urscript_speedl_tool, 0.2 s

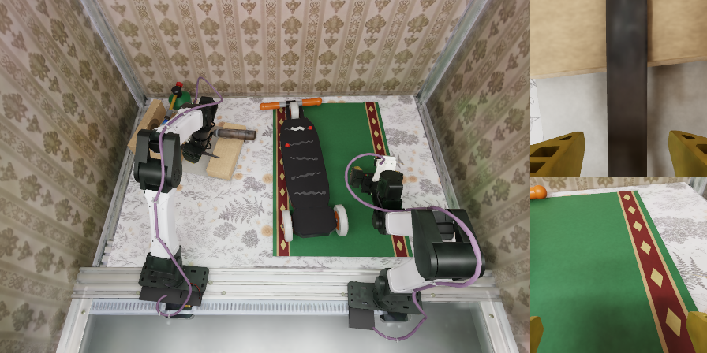R 329 856 495, 11 43 90, 99 1 -12, 93. L -279 898 614, -35 93 12, 32 0 95, 53. Camera 938, -3 87 49, 100 3 0

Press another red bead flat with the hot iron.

speedl(in_tool([0.000, 0.000, 0.000, 0.00, 0.00, 0.00]), a=5) # right
rq_move(0) # right
speedl(in_tool([0.036, 0.024, -0.102, -0.25, 0.05, -0.10]), a=5) # left
rq_move(95) # left
